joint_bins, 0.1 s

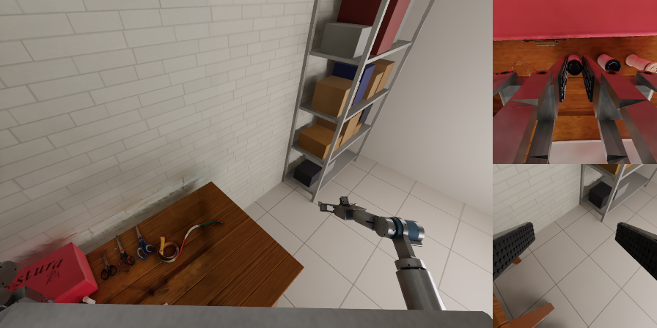R joints 111 -76 -87 -78 19 52 -9, 628 -381 196, 75 3 -67, 3 -100 -1, 93. L joints -68 -66 68 -98 -30 86 -28, 205 677 55, 0 0 -100, 69 -73 0, 17. Torso joints 221. Base. Camera 49 3 941, 75 0 -66, 1 -100 1

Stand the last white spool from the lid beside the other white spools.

128 128 128 128 128 128 128 253 128 128 128 128 128 128 128 41 128 128 128 128
